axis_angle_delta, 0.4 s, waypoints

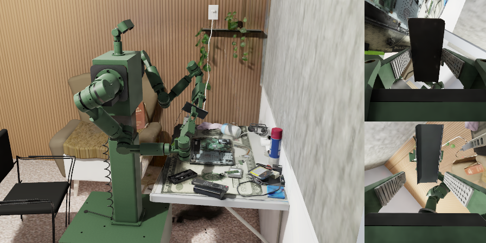R 370 67 250, 0 95 32, -50 28 -82, 81. L 405 136 242, 1 -91 -42, 51 -35 78, 67. Camera 516 -1776 874, -10 93 -34, 99 10 0

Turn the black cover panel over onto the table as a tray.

right position: 0.1 0.8 0.0; rotation: 0.98 -0.01 0.18 2.7; gripper: 8.3
left position: -0.3 -1.0 0.8; rotation: -0.92 -0.17 -0.35 2.8; gripper: 6.3
